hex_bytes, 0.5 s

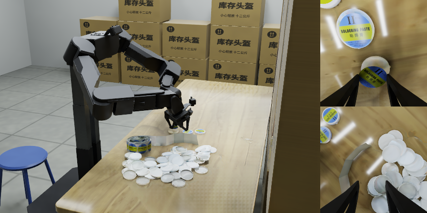R 111 672 1561, 37 91 20, 46 0 -89, 43. L 74 756 1777, 1 100 0, -50 1 -87, 45. Camera 792, 0 34 94, 100 0 0

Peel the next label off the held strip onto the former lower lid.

8057FF8068008008009028107FA80280E80A7F3A69
